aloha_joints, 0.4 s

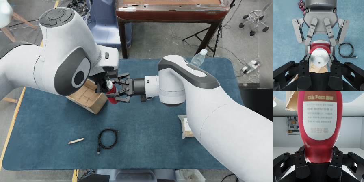R joints -1 16 15 -124 91 103 -5, 499 115 303, -9 99 -9, -100 -9 -1, 49. L joints -38 -11 24 -123 -1 117 26, 498 120 351, 3 -10 -99, -100 -10 -2, 37. Camera 252 -17 883, 39 2 -92, 6 -100 0
[-0.665, -0.184, 0.422, -2.149, -0.020, 2.036, 0.454, 0.43, -0.012, 0.286, 0.268, -2.160, 1.586, 1.800, -0.095, 0.57]

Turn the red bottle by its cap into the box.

[-0.665, -0.135, 0.396, -2.079, 0.058, 1.956, 0.400, 0.00, -0.023, 0.343, 0.280, -2.136, 1.630, 1.736, -0.117, 0.11]
